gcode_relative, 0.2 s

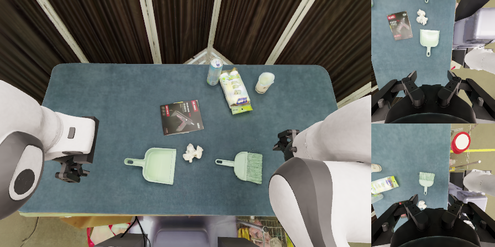R 326 -249 309, 0 0 -100, -100 0 0, 85. L 335 256 315, 1 -1 -100, -100 -4 -1, 85. Camera 228 -4 838, 37 1 -93, 4 -100 0

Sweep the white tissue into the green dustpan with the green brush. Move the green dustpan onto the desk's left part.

T1 G91 G1 X2.8 Y3.2 Z-7.8 A0.0 B0.0 C-0.4 S52.0
T2 G91 G1 X1.4 Y-1.1 Z-7.9 A-0.3 B0.3 C0.0 S60.0
